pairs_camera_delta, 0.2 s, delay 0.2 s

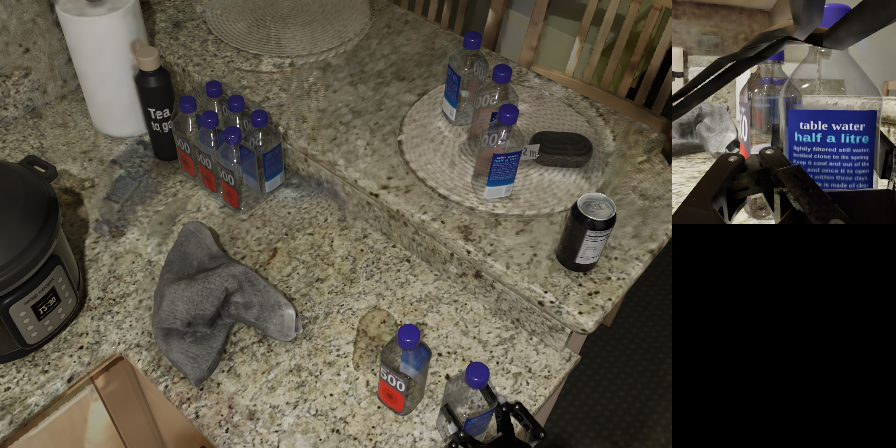R 179 242 980, -49 -80 34, 86 -38 34, 61. Camera 985, 0 -67 -74

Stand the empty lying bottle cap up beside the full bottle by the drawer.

position x=-1 y=+1 z=-2 rotation rx=+0.0 ry=+0.1 rz=+0.0 grip=-39
